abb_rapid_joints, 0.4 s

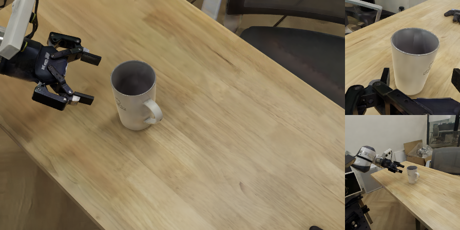R joints 96 70 -52 -108 -20 135 -55, 532 267 116, 59 -71 -39, -77 -64 1, 84. Camera 196 -247 894, 40 39 -83, 69 -72 0
MoveAbsJ [96.1,69.5,-52.2,-108.5,-19.8,135.2,-54.6], vmax, fine, tool0;
g_MoveTo 84.2;

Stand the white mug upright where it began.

MoveAbsJ [96.0,69.8,-52.2,-108.2,-19.8,135.2,-54.6], vmax, fine, tool0;
